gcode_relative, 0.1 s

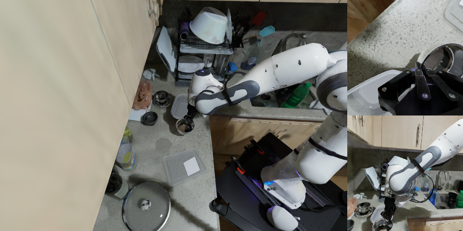R 521 193 95, -1 10 -99, -19 98 10, 4. Camera 158 595 844, 49 -37 -79, -60 -80 0

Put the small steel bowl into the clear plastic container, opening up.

G91 G1 X17.9 Y-14.6 Z-0.4 A-0.1 B0.0 C0.8 S0.3
